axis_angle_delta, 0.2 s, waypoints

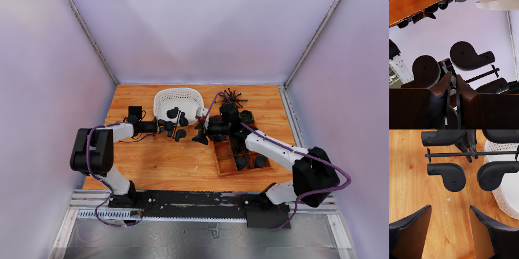R 267 17 180, 16 92 -35, 99 -15 5, 54. L 326 126 149, 24 -91 -35, 92 10 38, 3. Camera -110 -2 853, 51 3 -86, 2 -100 -2

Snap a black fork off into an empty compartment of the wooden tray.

right position: -0.1 -0.1 -0.9; rotation: -0.31 0.35 -0.88 1.9; gripper: 5.4
left position: -0.9 -0.4 1.0; rotation: -0.78 0.39 -0.48 5.7; gripper: 0.0
